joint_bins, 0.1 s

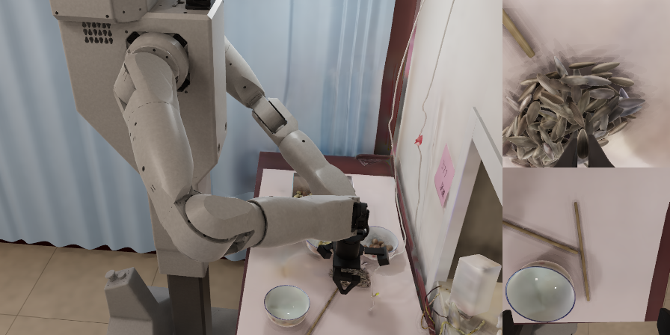R joints -62 -63 90 101 -140 -43 -59, 502 -298 285, 0 1 -100, -1 -100 -1, 89. L joints 35 14 -67 -60 -53 -9 69, 531 -8 60, -2 1 -100, -58 82 2, 7. Torso joints -63. Base. Head 0 62. Camera 390 -1318 1314, -10 82 -56, 99 13 0

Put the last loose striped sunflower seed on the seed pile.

128 128 128 128 128 128 128 252 128 126 128 132 127 127 126 15 128 128 128 128 128 128
